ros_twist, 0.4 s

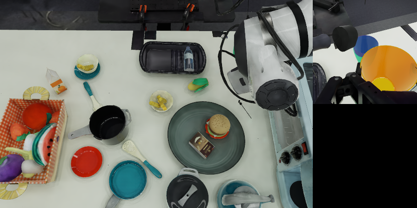R 510 267 192, -77 30 -56, 37 93 0, 76. Camera 972 -54 749, -45 0 -89, 1 100 0

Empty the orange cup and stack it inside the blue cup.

twist: {linear: {x: -0.007, y: 0.014, z: 0.003}, angular: {x: 0.00, y: 0.06, z: 0.02}}
gripper: {position: 0.036}
